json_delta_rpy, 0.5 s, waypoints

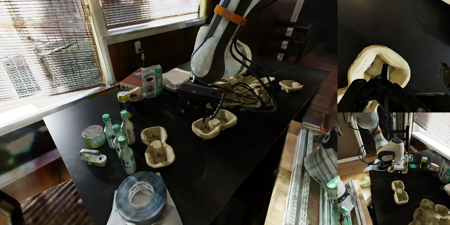R 449 18 116, 7 8 -99, 94 33 10, 75. Camera 199 506 540, 50 -64 -58, -80 -59 -4

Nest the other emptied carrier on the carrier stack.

{"arm": {"position": {"x": 53.2, "y": 89.1, "z": 0.9}, "rotation": {"roll": 5.1, "pitch": 4.5, "yaw": -38.9}, "grip": 0.84}}
